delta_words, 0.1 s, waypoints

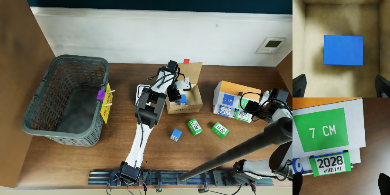R 610 801 433, 21 87 45, 90 0 -43, 89. L 217 851 560, 49 87 4, 10 -1 -100, 81. Camera 940, 3 84 54, 100 -4 0

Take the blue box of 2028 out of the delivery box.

R right 0 tipaway 0 close 1 L right 12 down 8 near 3 ccw 1 close 1
